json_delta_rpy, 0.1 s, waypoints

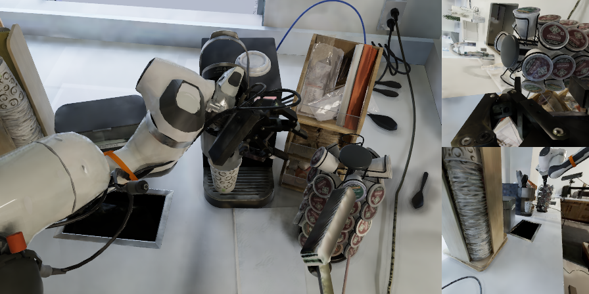R 549 -484 346, 1 -87 -50, -21 48 -85, 64. Camera -86 -388 1039, 66 6 -75, 9 -100 0

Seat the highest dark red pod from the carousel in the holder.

{"arm": {"position": {"x": -0.2, "y": -2.2, "z": -0.3}, "rotation": {"roll": 0.3, "pitch": -0.3, "yaw": -0.1}}}
